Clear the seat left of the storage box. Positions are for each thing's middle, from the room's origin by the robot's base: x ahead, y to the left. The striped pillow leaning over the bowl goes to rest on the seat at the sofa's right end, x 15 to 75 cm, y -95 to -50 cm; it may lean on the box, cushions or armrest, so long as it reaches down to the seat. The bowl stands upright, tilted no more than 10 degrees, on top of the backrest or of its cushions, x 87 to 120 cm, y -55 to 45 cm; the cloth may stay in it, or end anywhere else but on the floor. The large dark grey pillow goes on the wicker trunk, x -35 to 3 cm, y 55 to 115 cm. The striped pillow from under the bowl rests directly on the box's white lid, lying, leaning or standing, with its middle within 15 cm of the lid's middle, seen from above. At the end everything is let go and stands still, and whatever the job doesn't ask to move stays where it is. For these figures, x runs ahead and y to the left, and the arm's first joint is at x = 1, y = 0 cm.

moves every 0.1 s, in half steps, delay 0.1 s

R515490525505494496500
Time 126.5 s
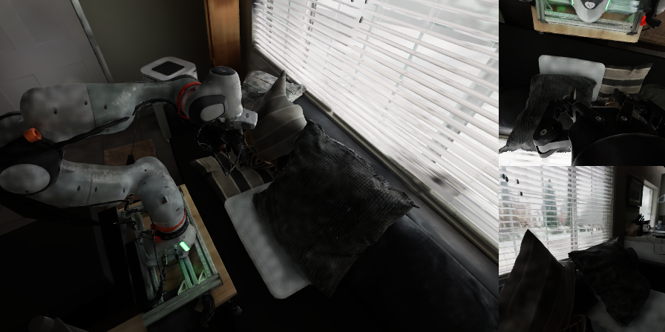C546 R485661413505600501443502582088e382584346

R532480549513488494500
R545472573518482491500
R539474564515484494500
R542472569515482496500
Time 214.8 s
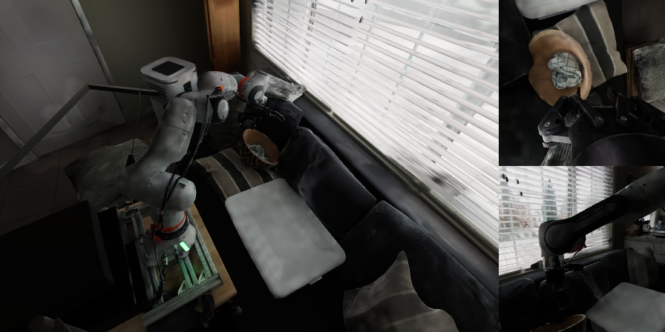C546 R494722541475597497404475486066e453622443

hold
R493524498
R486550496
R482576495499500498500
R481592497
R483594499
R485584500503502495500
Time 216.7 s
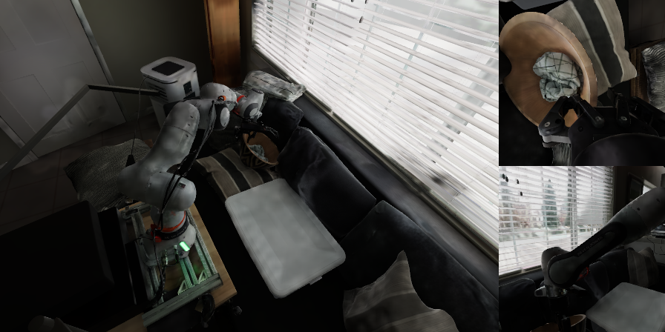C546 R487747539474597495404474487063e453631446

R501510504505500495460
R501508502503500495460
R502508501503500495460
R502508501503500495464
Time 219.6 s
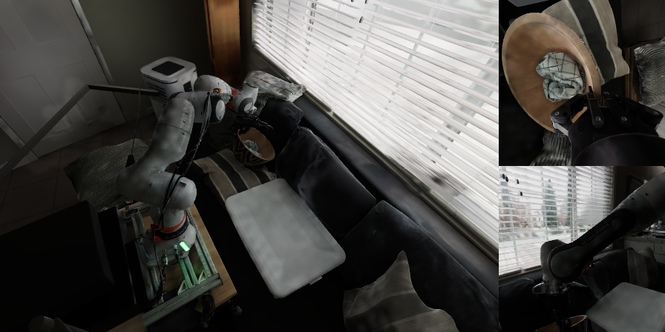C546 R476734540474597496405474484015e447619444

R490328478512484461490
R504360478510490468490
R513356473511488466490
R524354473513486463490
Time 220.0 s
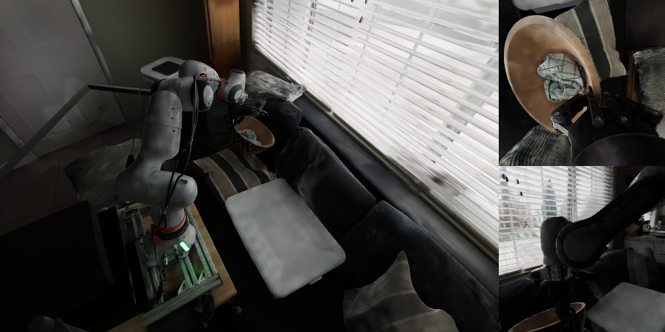C546 R473718540490600499404490475015e439604438

R552346463517484456490
R573336455519482455490
R559366459516488469490
R564386453512492478490
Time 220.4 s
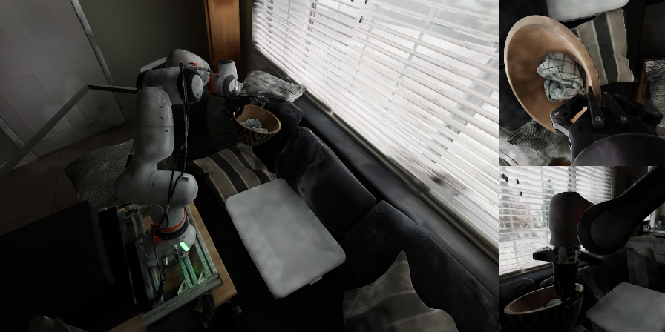C546 R480702536511599504407512466015e434593431

R570408452510494483490
R583416454511492480490
R571424466510492483490
R574422467510490485490
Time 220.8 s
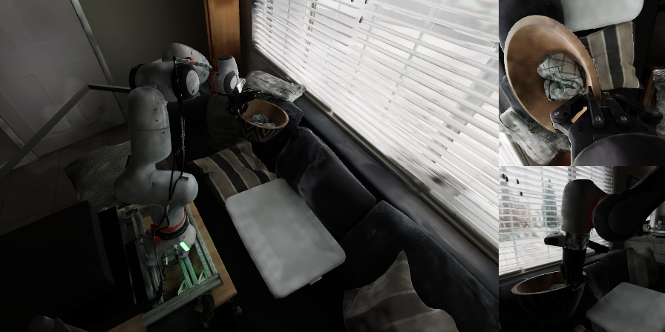C546 R489696529518598506409519464015e434586424

R578420466511490487490
R590416465510490485490
R579422472511490487490
R585422470511492487490
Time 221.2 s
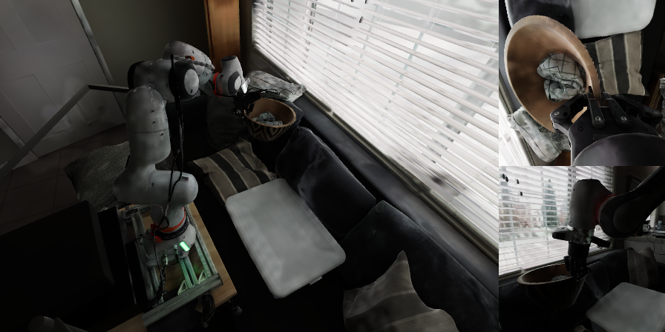C546 R498693524523597508411524462015e435584420

R587422469511490487490
R595420467511490487490
R582424475511492489490
R586426474511492489490
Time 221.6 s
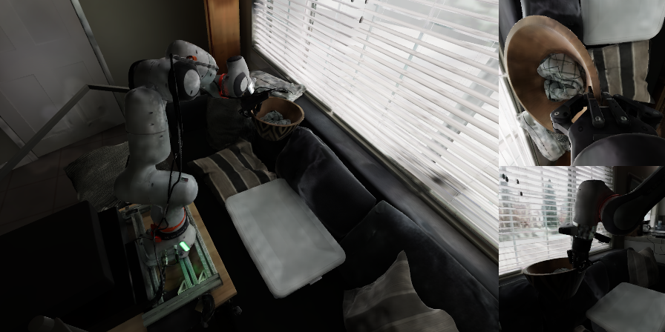C546 R508690519527596510413528460015e437582417

R592428474511492489490
R603428473511490487490
R588432480509492489490
R592432480509494489490
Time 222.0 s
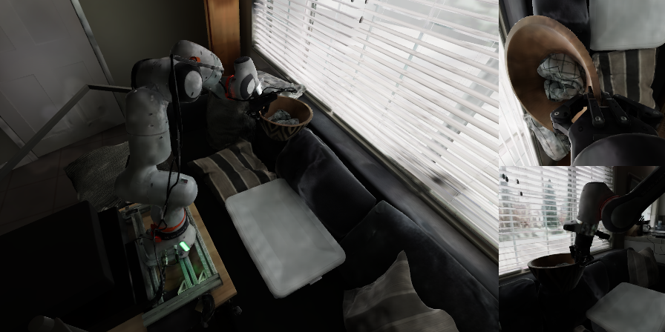C546 R519688514529595512415531458015e440581415

R597434483509494489490
R608434484511494489490
R595436490510494491490
R600440495510496491490
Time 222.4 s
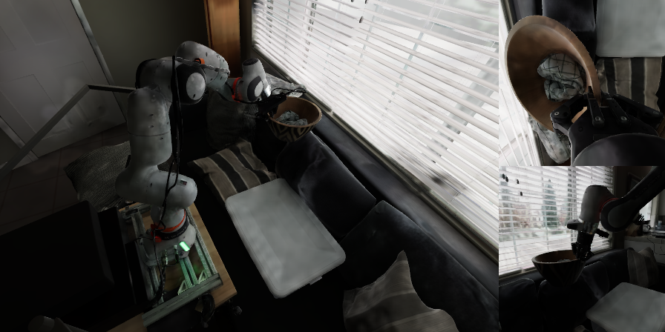C546 R530686508531594512416533457015e443581413

R604444500510496493490
R614448506510496493490
R602450515511496495490
R608454515511496495490
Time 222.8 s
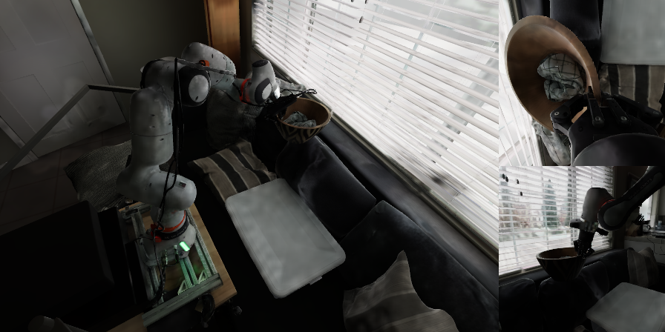C546 R541686504532594512417534456015e447582413

R613458518511496495490
R623458516510498493490
R607458518510498493490
R611460517510498493490
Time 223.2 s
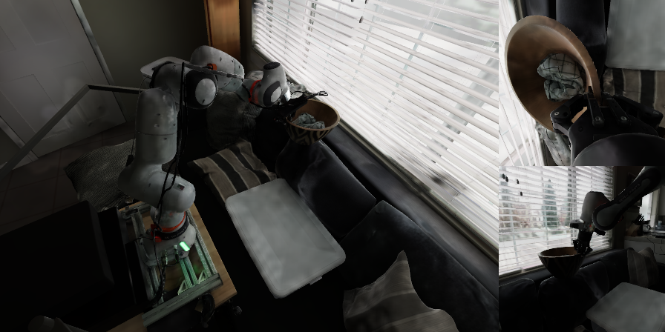C546 R552687501532594513417534456015e452585415

R613464516511498495490
R621464516511498495490
R607462518509498495490
R608472515509498495490
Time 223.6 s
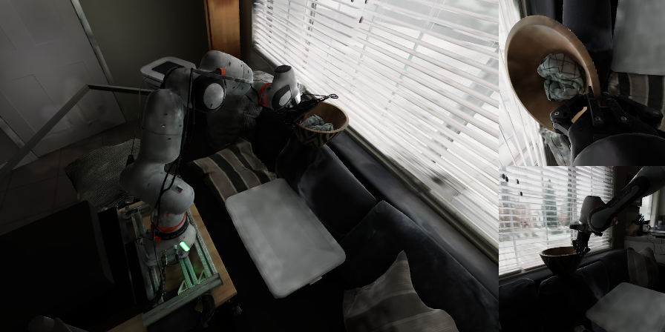C546 R564689500532594514417535457015e458590418

R607482518507498496490
R603486519507496496490
R597494519507498496490
R589496521508498498490
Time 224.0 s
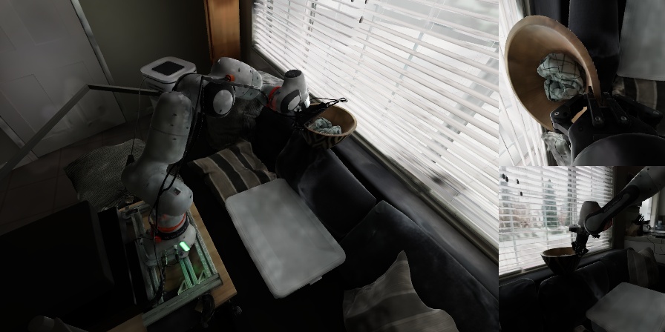C546 R574694498533594513417535456015e464596420

R577494524510498497490
R569486524510496497490
R563480524509496495490
R553478520507498496490
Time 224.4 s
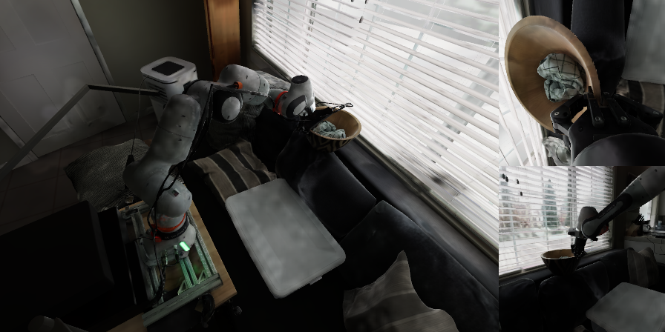C546 R580698499533593514417536456015e469601421

R544484517507498496490
R540488516506498498490
R537492515506498498490
R537496513506498498490
